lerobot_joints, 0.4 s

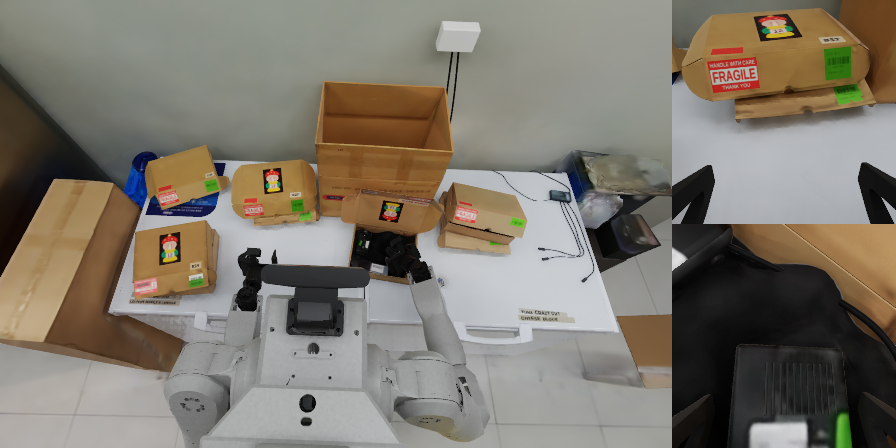R joints 12 -30 7 101 -2 -35 22, 524 -277 53, 65 26 -71, 52 -84 17, 89. L joints -31 4 2 -126 4 25 1, 444 239 191, 93 -3 -36, -3 -100 0, 89. Camera -37 -31 1364, 46 1 -89, 5 -100 2
{"right_j1.pos": 12.4, "right_j2.pos": -30.0, "right_j3.pos": 6.8, "right_j4.pos": 101.5, "right_j5.pos": -1.8, "right_j6.pos": -34.9, "right_j7.pos": 22.4, "right_grip.pos": 99, "left_j1.pos": -31.1, "left_j2.pos": 4.0, "left_j3.pos": 1.7, "left_j4.pos": -125.7, "left_j5.pos": 3.8, "left_j6.pos": 25.3, "left_j7.pos": 1.3, "left_grip.pos": 99}

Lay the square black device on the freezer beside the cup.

{"right_j1.pos": 11.9, "right_j2.pos": -30.0, "right_j3.pos": 7.1, "right_j4.pos": 100.9, "right_j5.pos": -1.5, "right_j6.pos": -34.9, "right_j7.pos": 22.3, "right_grip.pos": 63, "left_j1.pos": -31.1, "left_j2.pos": 4.0, "left_j3.pos": 1.7, "left_j4.pos": -125.7, "left_j5.pos": 3.8, "left_j6.pos": 25.3, "left_j7.pos": 1.3, "left_grip.pos": 99}
